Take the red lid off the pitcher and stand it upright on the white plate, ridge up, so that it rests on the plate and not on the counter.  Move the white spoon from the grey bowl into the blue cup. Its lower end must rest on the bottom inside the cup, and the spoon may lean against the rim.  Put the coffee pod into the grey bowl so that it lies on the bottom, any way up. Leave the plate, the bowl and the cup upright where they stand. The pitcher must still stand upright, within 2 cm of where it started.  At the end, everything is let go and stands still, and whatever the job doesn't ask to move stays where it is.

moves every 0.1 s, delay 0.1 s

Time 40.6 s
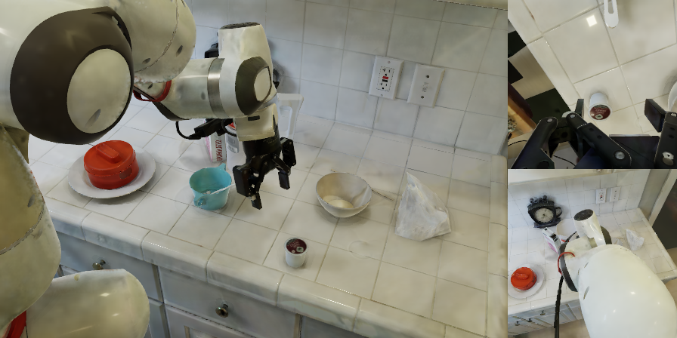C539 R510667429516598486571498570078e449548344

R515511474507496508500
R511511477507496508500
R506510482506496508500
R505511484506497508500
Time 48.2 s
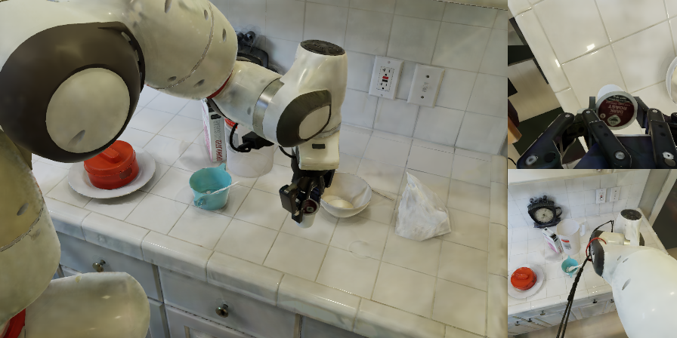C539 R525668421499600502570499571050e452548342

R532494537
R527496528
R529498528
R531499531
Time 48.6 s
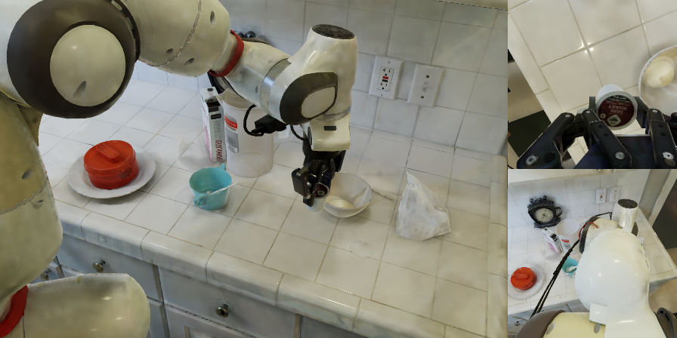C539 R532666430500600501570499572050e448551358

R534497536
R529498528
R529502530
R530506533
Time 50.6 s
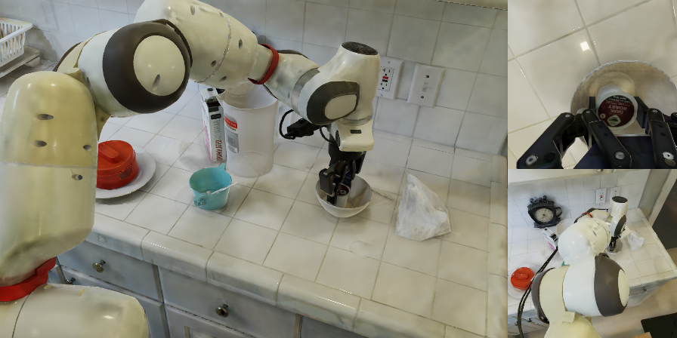C539 R548685452499600496569503572050e457575390

R510506505505499499490
R511503505505499498490
R511500505505499498490
R510499505504500499490
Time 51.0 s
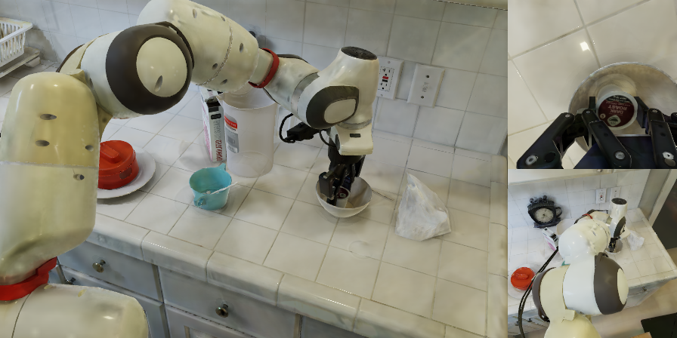C539 R548687452499600496569503572050e457576390

R509499504504500499490
R509499504504500499490
R508499503504499499490
R505499502
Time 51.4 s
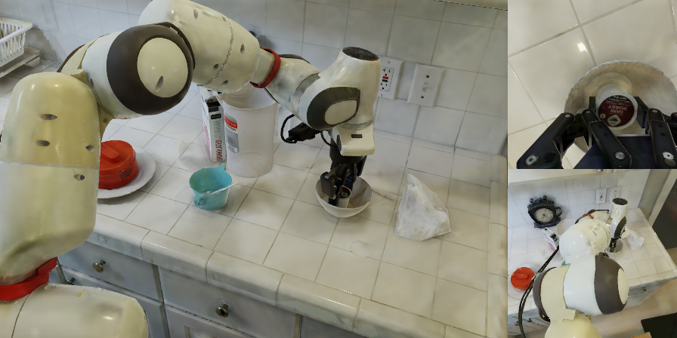C539 R549687453500600498569501572050e457576390

R502500501
hold
hold
hold
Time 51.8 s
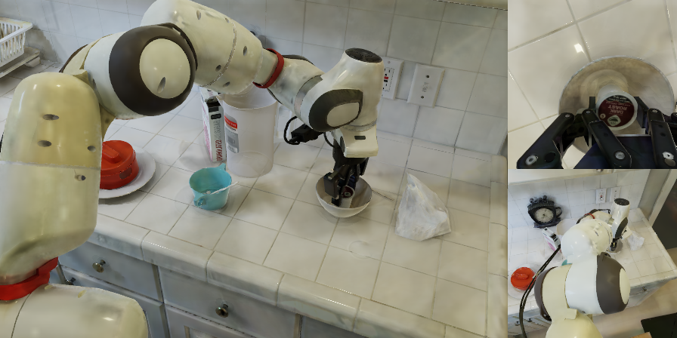C539 R551687453501600500569499573050e458576390

hold
hold
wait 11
R499498499500500500518
R499497500500500500518
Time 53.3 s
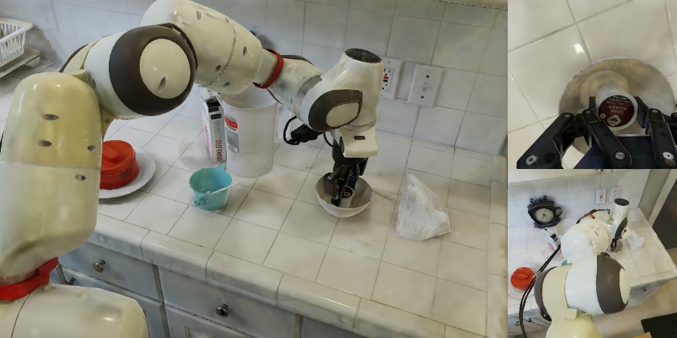C539 R551687453500600500569500573050e458576390

R499495500500500500518
R499494499500500500512
R499483499
R499472498
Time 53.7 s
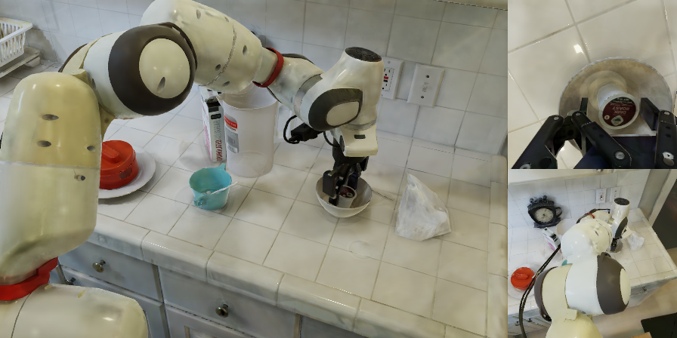C539 R551686453500600501569499573069e458576390

R497456491
R493445484
R487439471497501501521
R482439461497502502521
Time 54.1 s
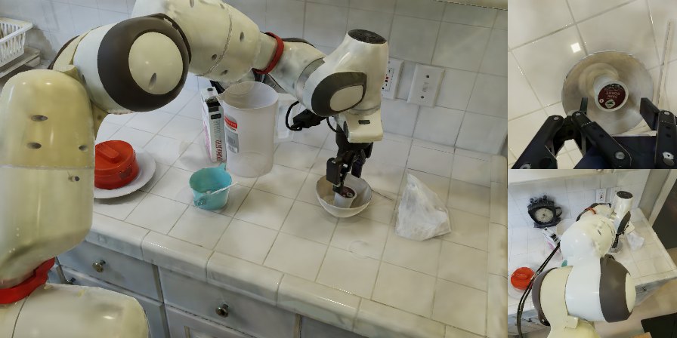C539 R552675452502600502568497573070e456571386

R482458467497502502519
R483476477498502503509
R487492486498502502500
R492500491496502501500
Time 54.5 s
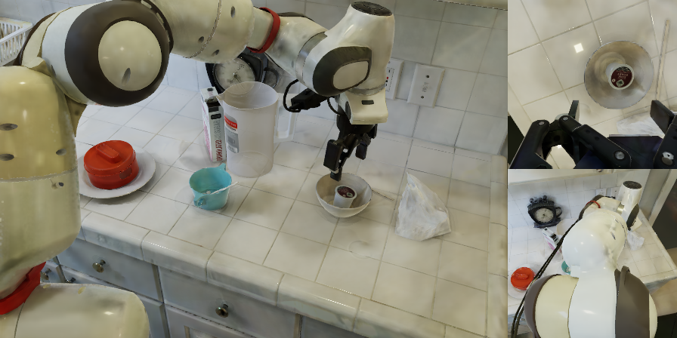C539 R549662446501600503568497574089e454563377

R495501494496502500500
R497500495496502499500
R498498497497502500500
R500498497
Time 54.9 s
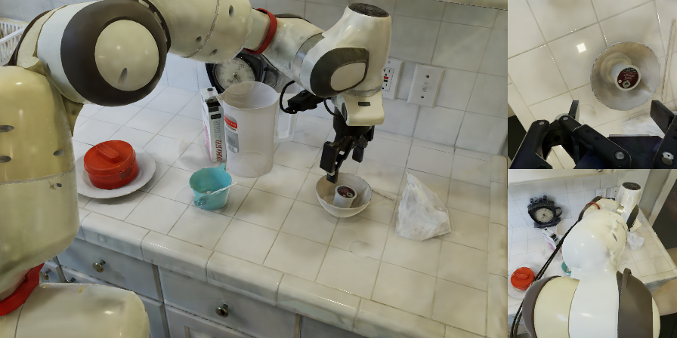C539 R547662444500600502568498573089e453562376

R501498498
R502497499
R502498501
R501498502
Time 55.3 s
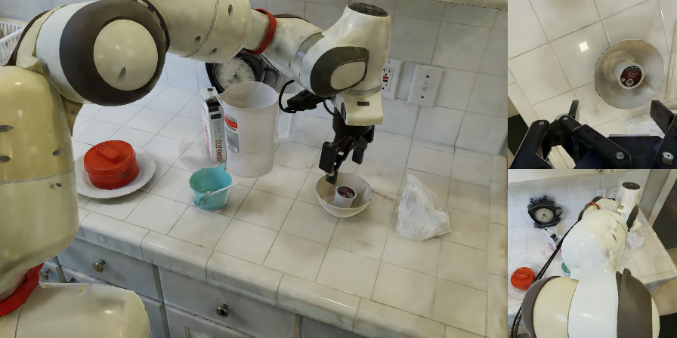C539 R547662443500600500569500572089e453561376

R501498502
R501499502
hold
hold
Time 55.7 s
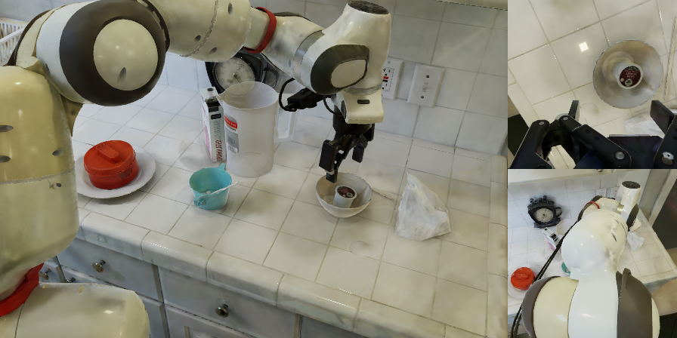C539 R547661443500600500569500572089e453561376

hold
hold
hold
hold
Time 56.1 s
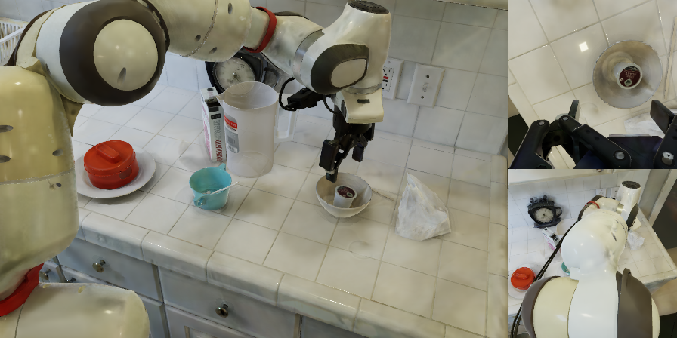C539 R547661444500600500569500572089e453561376

hold
hold
hold
hold
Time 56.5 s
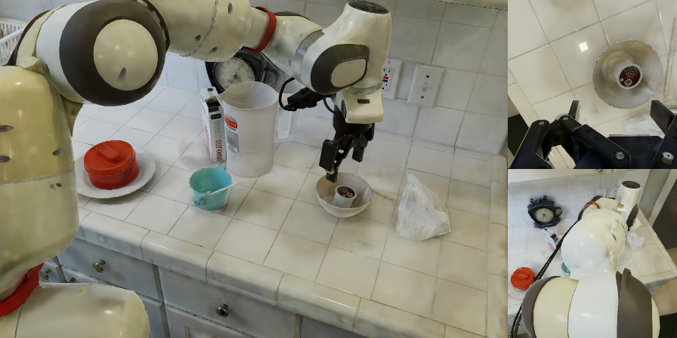C539 R547661443500600500569500572089e453562376

hold
hold
hold
hold
